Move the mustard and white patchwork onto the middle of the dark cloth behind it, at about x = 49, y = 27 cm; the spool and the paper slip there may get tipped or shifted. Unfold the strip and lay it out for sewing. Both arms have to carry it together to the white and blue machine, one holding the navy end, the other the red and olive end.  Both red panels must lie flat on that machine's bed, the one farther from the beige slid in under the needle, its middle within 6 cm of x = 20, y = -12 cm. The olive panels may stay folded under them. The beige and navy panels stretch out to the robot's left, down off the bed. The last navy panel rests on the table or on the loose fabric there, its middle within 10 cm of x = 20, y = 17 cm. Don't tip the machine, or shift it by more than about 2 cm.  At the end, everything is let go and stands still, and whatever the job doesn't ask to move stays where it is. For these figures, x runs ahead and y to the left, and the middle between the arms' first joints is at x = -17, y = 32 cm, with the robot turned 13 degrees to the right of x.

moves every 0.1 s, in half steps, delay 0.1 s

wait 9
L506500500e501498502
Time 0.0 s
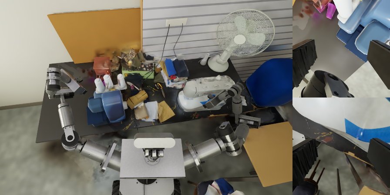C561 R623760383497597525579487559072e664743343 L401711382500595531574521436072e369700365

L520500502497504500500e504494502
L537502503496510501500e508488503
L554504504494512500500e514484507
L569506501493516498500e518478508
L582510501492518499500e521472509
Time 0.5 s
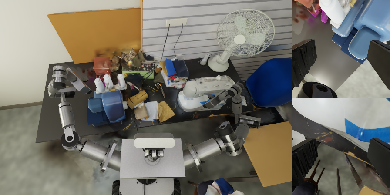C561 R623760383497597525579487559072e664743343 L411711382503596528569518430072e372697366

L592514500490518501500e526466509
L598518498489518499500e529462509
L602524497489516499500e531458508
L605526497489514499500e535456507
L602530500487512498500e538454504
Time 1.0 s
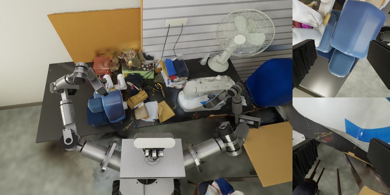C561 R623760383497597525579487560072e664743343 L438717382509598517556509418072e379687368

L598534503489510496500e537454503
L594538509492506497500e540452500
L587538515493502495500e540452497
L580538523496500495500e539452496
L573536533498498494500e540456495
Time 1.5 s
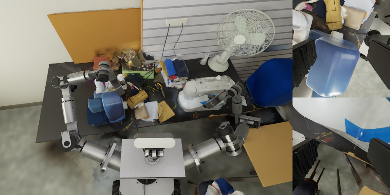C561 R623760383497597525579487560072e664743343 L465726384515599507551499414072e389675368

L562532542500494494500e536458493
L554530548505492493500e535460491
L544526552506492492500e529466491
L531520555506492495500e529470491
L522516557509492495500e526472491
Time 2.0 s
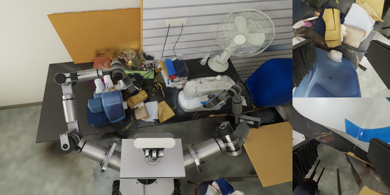C561 R623760383497597525579487560072e664743343 L481735396522597510555496417072e398665366

L517510551509494495500e519476492
L511506543507494496500e518482493
L506504532506496498500e512488495
L503502519e507494496
L501500507e504498499
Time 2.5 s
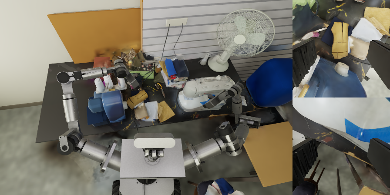C561 R623760383497597525579487560072e664743343 L485737407525595518559499420072e402660364

hold
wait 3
L501512504503498500500e506500500
L506546516507494505500e521502503
L511588525509492508500e542508509
L511620522512494508500e554512511
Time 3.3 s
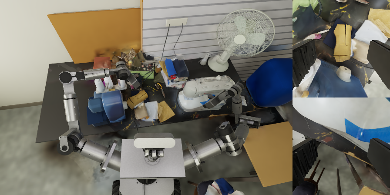C561 R623760383497597525579487560072e664743343 L487743411523595522562504421072e406660365

L508636512512496508500e562516511
L499638496508500509500e563520509
L492628481504504507500e559520507
L489600475500504506500e545518504
L489562481e527512504
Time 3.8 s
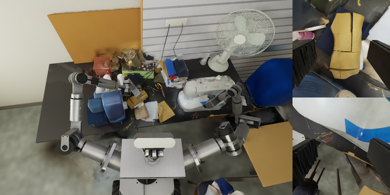C561 R623760383497597525579487560072e664743343 L488777411518594530562513423072e421664367

L494524492e510504502
L497504497
hold
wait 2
L502512506
L505522509
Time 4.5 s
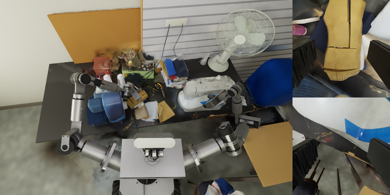C561 R623760383497597525579487560072e664743343 L488783409517594529561513422072e424665367

L505524509
L505522509
L505520506
L504518505
L501514504
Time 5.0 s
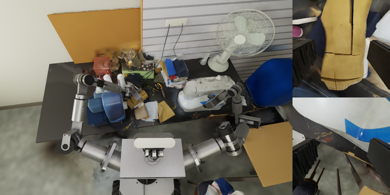C561 R623760383497597525579487560072e664743343 L489788411517594529562513423072e427670369

L501514504
L504514505
L504512505
L503510503500498500500
L501510502
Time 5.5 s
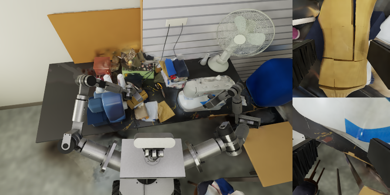C561 R623760383497597525579487560072e664743343 L490791413517594529562513423072e428672369

L503510503
L501508504
L501506502
L501506502
L501506502
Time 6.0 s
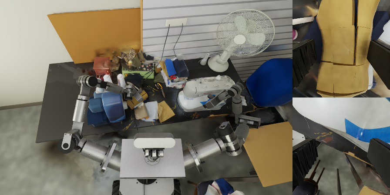C561 R623760383497597525579487560072e664743343 L490793413517594530562513423072e430674370

L501506502
L501506502
L501504502
L501504502
L501504502
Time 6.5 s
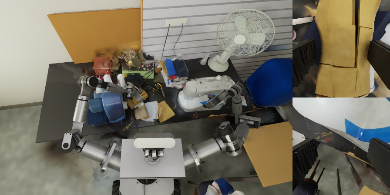C561 R623760383497597525579487560072e664743343 L491795414517594530562513423072e430675370

L500506500
L501504502
L501504502
L501504502
L500506500
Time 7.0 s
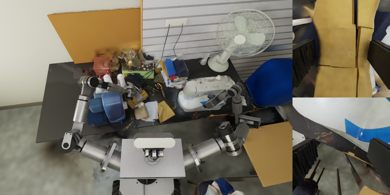C561 R623760383497597525579487560072e664743343 L491796414517594530562513423072e431676370

L501506502
hold
L500502500500498500494
L499500498500498500494
L500500500500500500489
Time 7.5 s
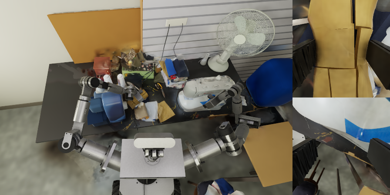C561 R623760383497597525579487560072e664743343 L491797415517594530563513423067e431677370

L498500501500500500489
L500500500500500500489
L500500500500500500489
L500500500500500500489
L500500500500500500489
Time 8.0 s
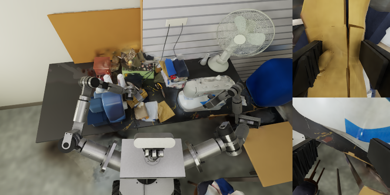C561 R623760383497597525579487560072e664743343 L491797415517594530563513423046e431677370

L500500500500500500489
L500500500500500500489
L500500500500500500489
L500500500500500500489
L500500500500500500489
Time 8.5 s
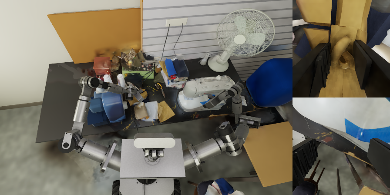C561 R623760383497597525579487560072e664743343 L491796415517594530563513423028e431677370

L500500500500500500494
L500500500500500500494
L500500500500500500494
L500500500500500500504
hold
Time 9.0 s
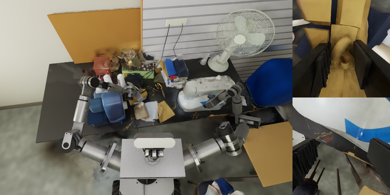C561 R623760383497597525579487560072e664743343 L491796415517594530563513423028e431677370

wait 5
L500488500
L503476500
L504472502
L506472500
L504472502
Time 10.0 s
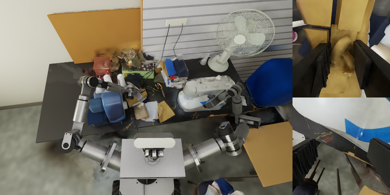C561 R623760383497597525579487560072e664743343 L491793414516594529563513423028e430675370

L504472502
L504482502
L504482502
L503474500
L504470502
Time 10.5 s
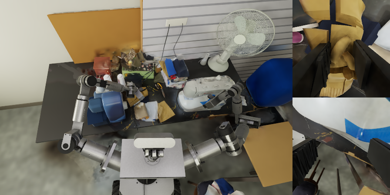C561 R623760383497597525579487560072e664743343 L492787414516594529563513423027e429672369

L505472503
L506472500
L506472500
L504482502
L504482502
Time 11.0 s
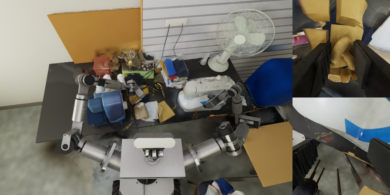C561 R623760383497597525579487560072e664743343 L493780415516594529563513423027e427669368

L503474500
L504470502
L504472502
L504472502500500500504
L504472502
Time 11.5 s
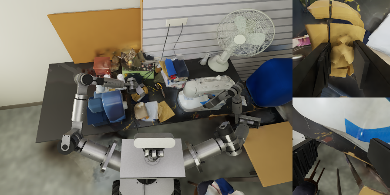C561 R623760383497597525579487560072e664743343 L494774415516594529563513423025e426666367

L504482502
L503492500
hold
hold
hold
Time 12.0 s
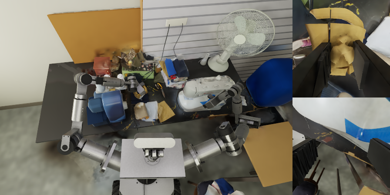C561 R623760383497597525579487560072e664743343 L494770415516594529563513423025e426665367

hold
hold
hold
hold
hold
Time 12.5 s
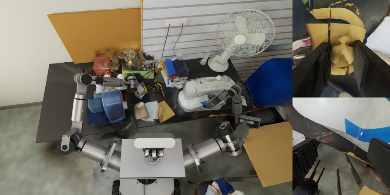C561 R623760383497597525579487560072e664743343 L494770415516594529563513423025e426665367

hold
hold
hold
hold
hold
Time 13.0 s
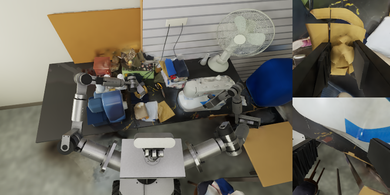C561 R623760383497597525579487560072e664743343 L494770415516594529563513423025e426665367

hold
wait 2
L498502513502488496500
L498504525505476493500
L497504521505480496500
L496504520505480496500
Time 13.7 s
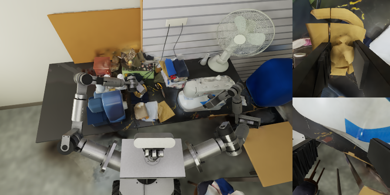C561 R623760383497597525579487560072e664743343 L494770418515593533571512431025e427664366

L495504525505474493500
L496502520503480497500
L497502521505480496500
L496504527505474493500
L497504521505480496500
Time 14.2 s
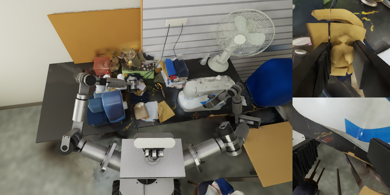C561 R623760383497597525579487560072e664743343 L493771424512591539585511449025e431664365

L498504520505480496500
L495504525505476493500
L496502520505482496500
L496502520503480497500
L496504527505474493500
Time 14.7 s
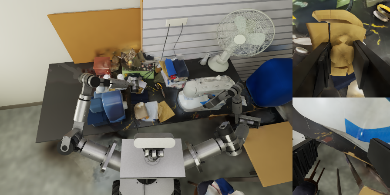C561 R623760383497597525579487560072e664743343 L492772430508589545594508467025e437665364

L498504523503480495500
L496504520505480496500
L497504524506474495500
L498502520505480496500
L498506520503480495500
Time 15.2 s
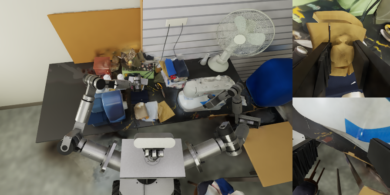C561 R623760383497597525579487560072e664743343 L492772437502586551599504489025e443668363

L495508525505472493500
L497506518505480496500
L497510515507488499500
L496516520510486499500
L494518521511486501500
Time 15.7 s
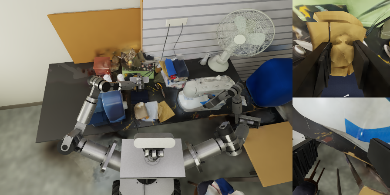C561 R623760383497597525579487560072e664743343 L490774442495583555600500509025e449672362

L496514517510488502500
L496514514511492504500
L496514517513492502500
L495514515511492504500
L496514514510494502500
